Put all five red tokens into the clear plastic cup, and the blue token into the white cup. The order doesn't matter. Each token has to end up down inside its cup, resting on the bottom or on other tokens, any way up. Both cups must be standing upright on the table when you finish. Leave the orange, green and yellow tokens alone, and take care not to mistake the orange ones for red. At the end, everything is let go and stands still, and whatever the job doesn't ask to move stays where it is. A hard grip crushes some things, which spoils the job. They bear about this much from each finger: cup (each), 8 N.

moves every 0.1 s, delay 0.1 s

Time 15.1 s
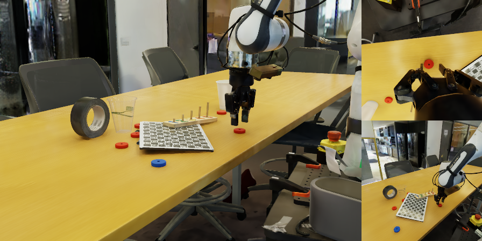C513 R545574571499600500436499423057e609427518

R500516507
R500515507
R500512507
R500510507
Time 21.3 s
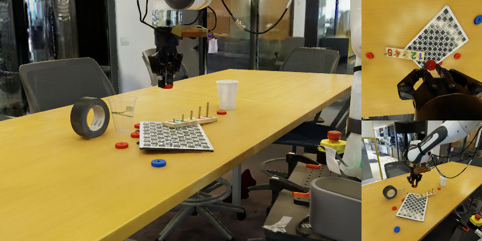C513 R486544575497600500439498421036e589433525

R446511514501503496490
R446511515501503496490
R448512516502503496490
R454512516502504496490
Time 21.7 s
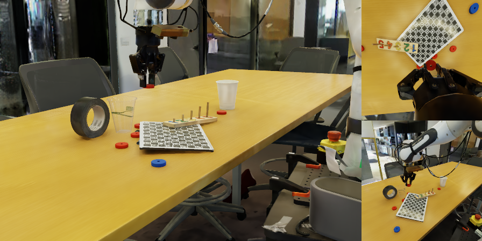C513 R472543575496600499439497421036e579439529

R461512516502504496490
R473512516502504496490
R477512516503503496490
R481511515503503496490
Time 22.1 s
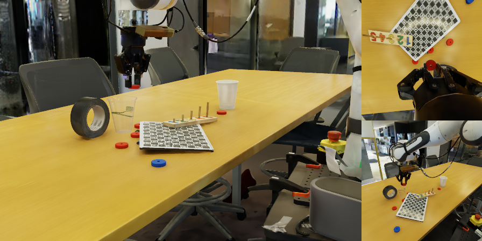C513 R462543576497600498439496421036e571445531

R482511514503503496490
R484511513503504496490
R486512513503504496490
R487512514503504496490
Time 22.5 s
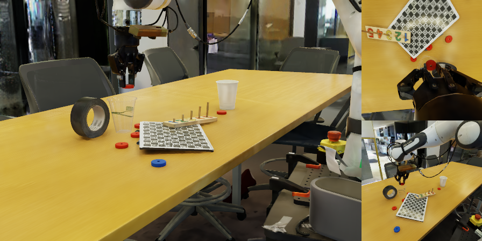C513 R457543576497600498439497421036e568448532

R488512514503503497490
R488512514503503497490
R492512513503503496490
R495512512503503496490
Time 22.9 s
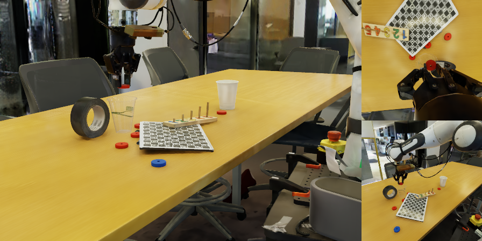C513 R454543577496600498439496421036e566450533

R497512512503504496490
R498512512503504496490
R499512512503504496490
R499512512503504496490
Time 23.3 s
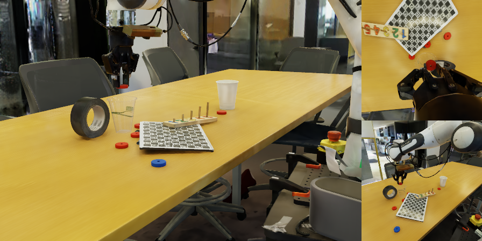C513 R453543577497600498439497421036e565451533

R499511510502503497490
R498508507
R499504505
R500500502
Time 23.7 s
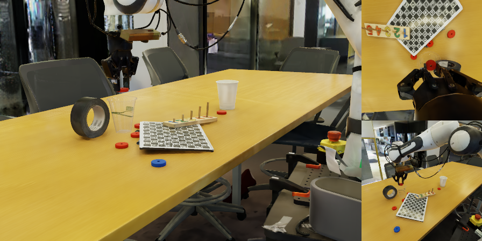C513 R453547579500600501436501423036e563454534

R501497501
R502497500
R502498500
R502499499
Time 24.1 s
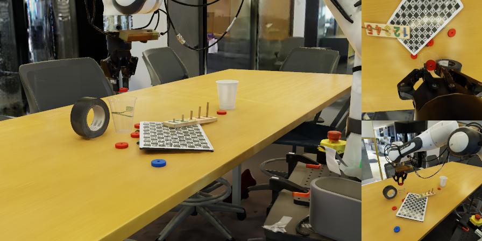C513 R452546580500600501436501423036e562455535

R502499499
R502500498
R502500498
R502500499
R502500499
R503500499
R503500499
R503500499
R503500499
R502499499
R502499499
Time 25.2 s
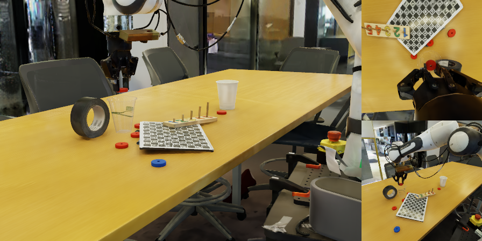C513 R453547580500600500436501423036e562455535

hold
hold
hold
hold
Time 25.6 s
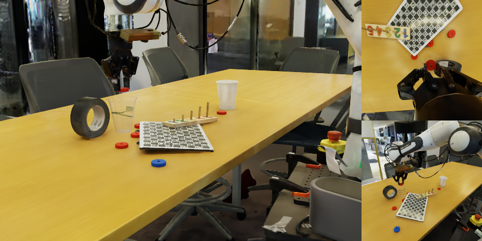C513 R453546579501600500436501423036e563454535

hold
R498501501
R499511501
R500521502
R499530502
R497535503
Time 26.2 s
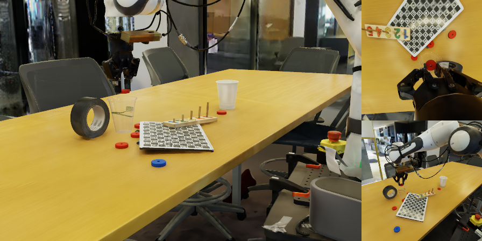C513 R454548579501600500436501423036e563454535

R495534503
R494532503
R494524504
R493518504
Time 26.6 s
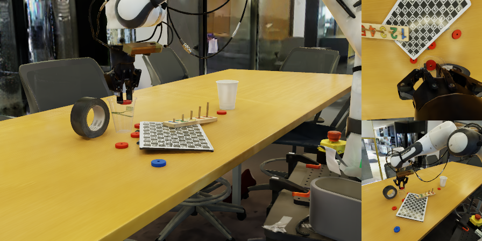C513 R455557579501600500436501423036e562455536

R493511504
R493507504
R493505504501500502514
R494505504501500502506
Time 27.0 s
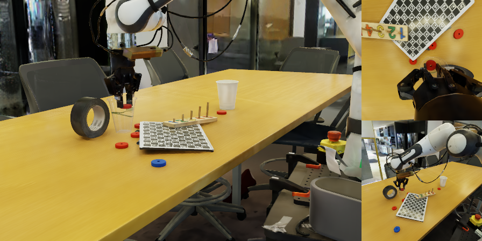C513 R455559579501600500436500423036e561456536

R494505504501500501506
R496505504
R496504503
R496502503
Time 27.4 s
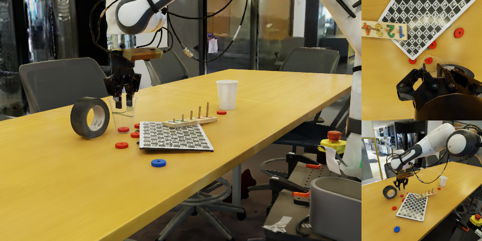C513 R454560579500600500436500423042e561457536

R497500503
R497499503
R497498502
R498499501
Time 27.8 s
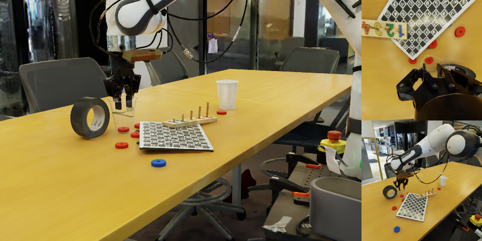C513 R454561580500600500436500423042e560457536

R499486500500495500500
R500473499500490500500
R502461494500487499500
R506453488500486498500
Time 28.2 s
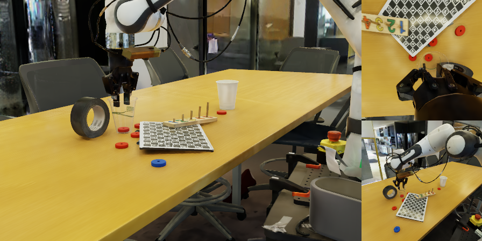C513 R452558581498600501440500420042e561457536

R509460472499485498500
R512471460499485498500
R514485451499485498515
R518496447499485497515
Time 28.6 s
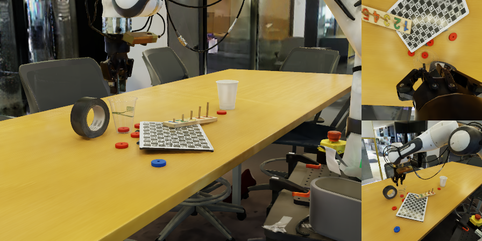C513 R450547576497600501453500412043e563454534

R521502446500484497513
R522504448500484498500
R521506450500484499500
R521508452500485500500
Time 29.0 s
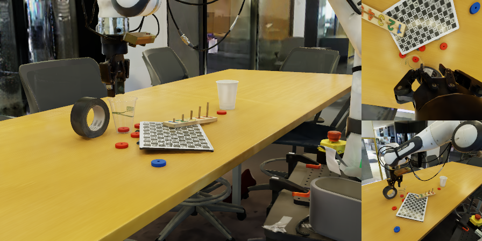C513 R451549561500600500467500405057e564451530

R520513454501485500500
R520517456501485500500
R519523460501485500500
R518527463501484501500
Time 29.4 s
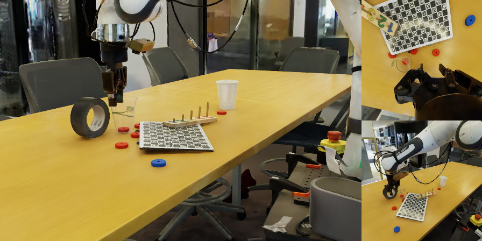C513 R453554548500600500482500402057e565449527

R517532471500484501500
R516536476500484500500
R513537484500489500500
R510536489500494500500
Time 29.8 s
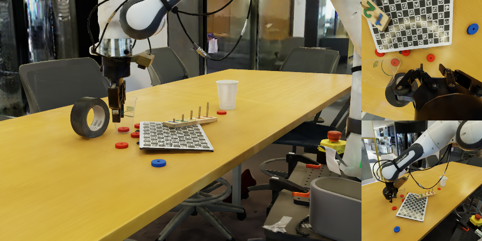C513 R455563540500600500498500400057e564449526

R507532492
R506521494
R505516495
R505512496
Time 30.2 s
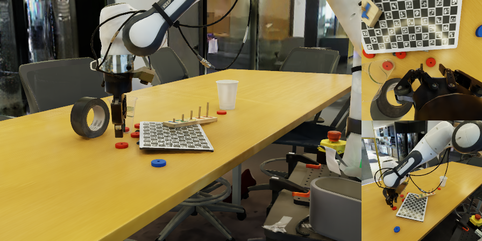C513 R456573539500600500501500400057e562452527

R505511496
R506511496
R506511497
R506511497
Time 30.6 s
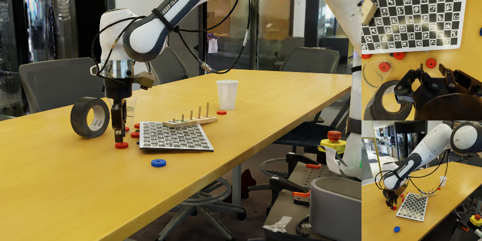C513 R456576539500600500502500400057e560453527

R506510497
R506509497
R506506497
R506503498
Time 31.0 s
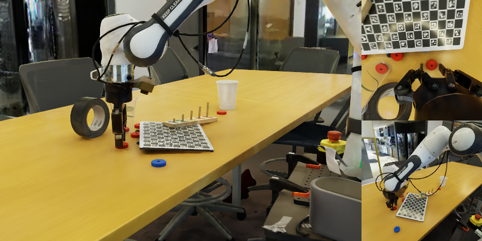C513 R456579539500600500502500400057e559455528

R506501498
R506500498
R506500498
R506500497
R506500497
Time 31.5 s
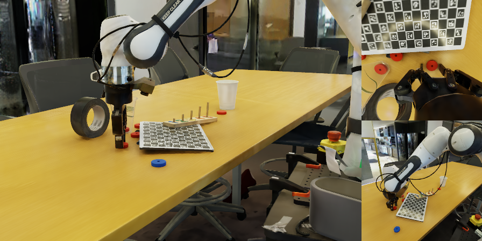C513 R456580539500600500502500400057e559455528

R506499498
R505497499
R504495500
R503495500
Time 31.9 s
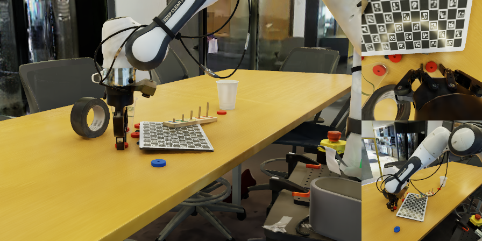C513 R457581538500600500502500400057e559454528

R502496500
hold
hold
hold
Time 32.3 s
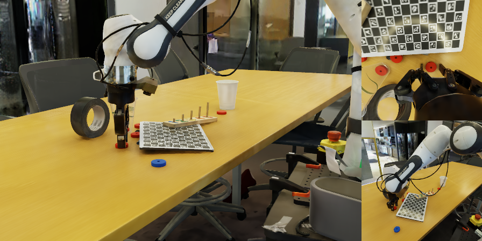C513 R457579538500600500502500400057e560453527

R499502500
hold
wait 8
R499501500500500500460
R499501500500500500460
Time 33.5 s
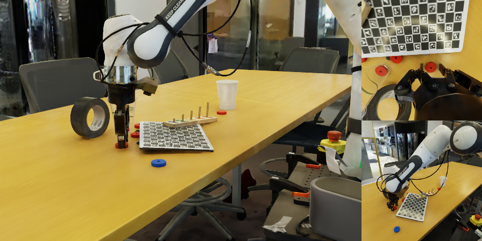C513 R458580538500600500501500400056e560453527

R498501500500500500460
R498501500500500500460
R498500500500500500463
R498500500500500500463
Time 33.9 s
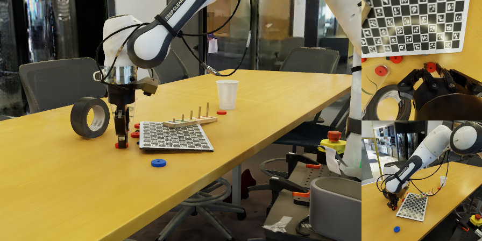C513 R458580538500600500502500400037e560453527

R498500500500500500463
hold
hold
hold
hold
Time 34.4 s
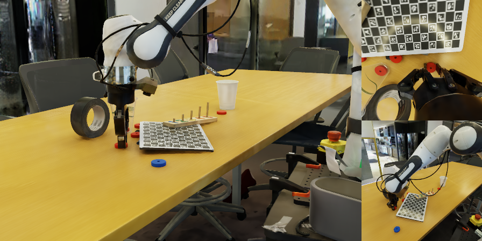C513 R457580538500600500502500400036e560453527

R501484501
R501468501
R502448504
R504432507
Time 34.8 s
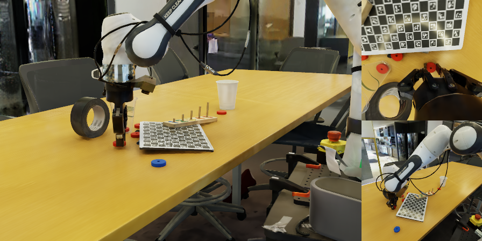C513 R456577539499600501501501400036e561453527

R505426517
R506428525
R507443532497499499490
R506458536496498499490
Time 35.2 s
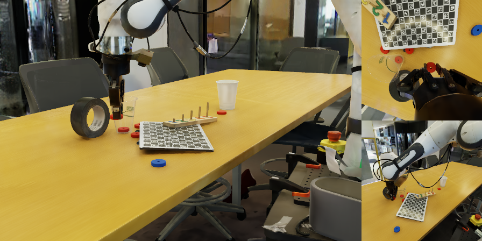C513 R454558545499600504500504400036e565448526

R505472537495498499490
R503481538495497499490
R501486538495497499490
R498490538495497500490
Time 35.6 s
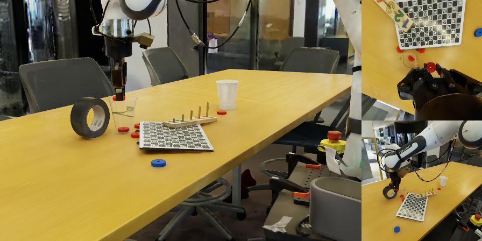C513 R455549558499600505499505400036e568447529

R496495535495497500490
R496498531495497500490
R496499525495497500490
R497499514495497500490
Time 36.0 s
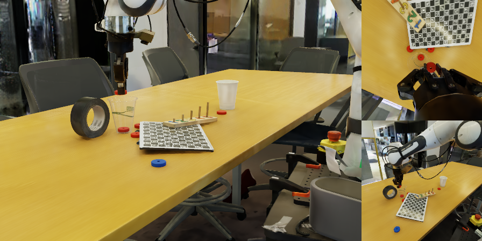C513 R455547570499600505499505400036e567449533

R497498510495497500490
R498498508495497500490
R498497508495497500490
R499497508495498500490
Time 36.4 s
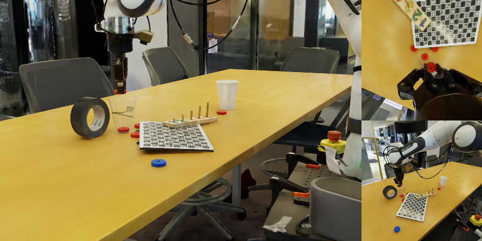C513 R454547575499600505499505400036e565451535

R500498508495498500490
R500498507495497500490
R500498506495497500490
R500498505495497500490
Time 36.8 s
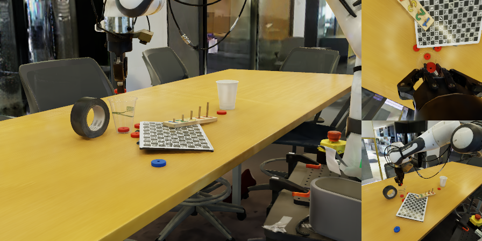C513 R453547579499600505499505400036e564453536

R500498502495497500490
R501498500495497500490
R501498498495497500490
R502497497495498500490
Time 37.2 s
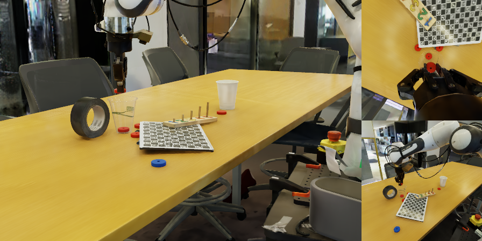C513 R453547580500600505499505400036e564454537

R502497497495498500490
R502497498496498500490
R501498499497498501490
hold
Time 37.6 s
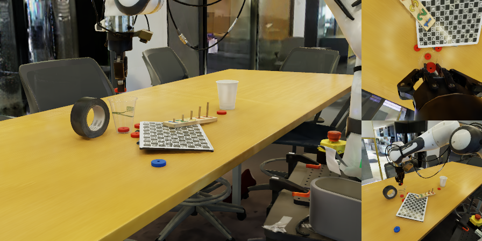C513 R453547580500600502501502400036e564454537

R500500498
R500500497
R500501497
R500501498
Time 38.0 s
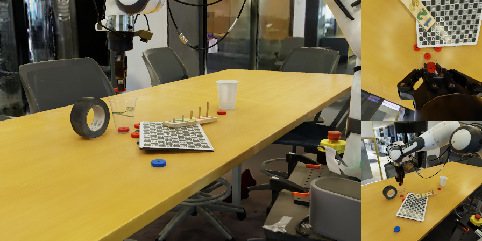C513 R453546580499600500502500400036e564454538

hold
hold
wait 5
R501510500
R502520501
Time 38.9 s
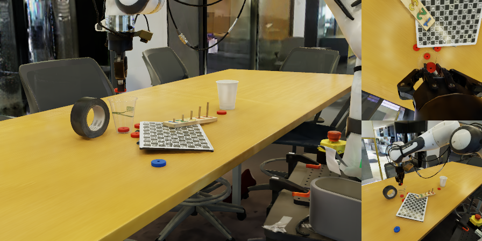C513 R453547580499600500502500400036e564454538

R501529501
R500534502
R499532502
R498527503
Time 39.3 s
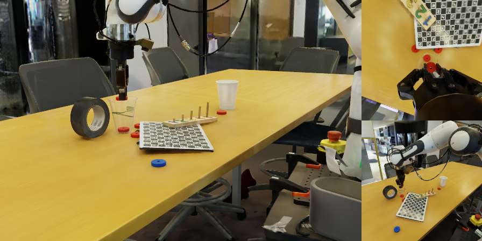C513 R454555579500600499502499400036e563456538

R498519503
R498512504
R499505504
R499501505
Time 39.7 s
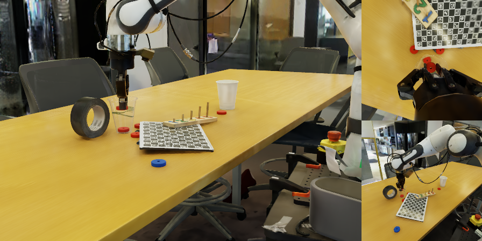C513 R454561579500600498502498400036e562458539

R499500505502501500514
R499500505502501500506
R499500504502501500506
R499500504
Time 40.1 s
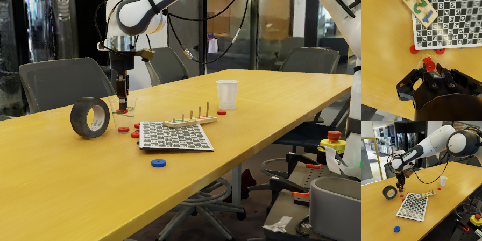C513 R454561579499600498502498400042e562458539

R499500504
R499500504
R499500504
R499500502
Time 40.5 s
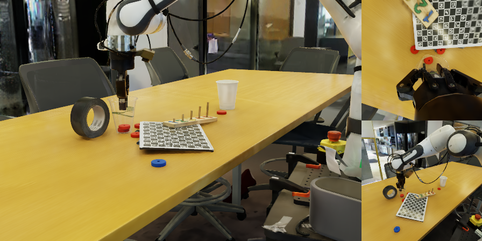C513 R454561579499600499501499400042e562458539

hold
hold
R499486499501503500500
R499472500501506500500
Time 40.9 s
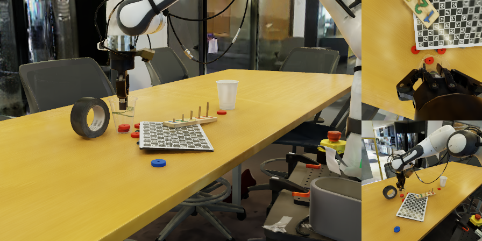C513 R454561580499600500501500400042e562457539

R501459495501509500500
R506451489500510499500
R514459475499511498500
R520470464498511498500
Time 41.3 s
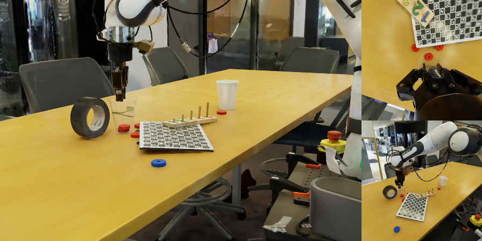C513 R452553579497600502492502400042e563455537

R525483455498511498515
R531493450498511497515
R532497449498512498513
R532497450498512499500
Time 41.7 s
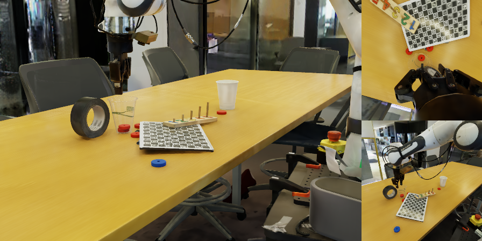C513 R455548568499600502481502402055e567449532

R532496452498512500500
R532495452498512500500
R531495452498512501500
R531495451498512501500
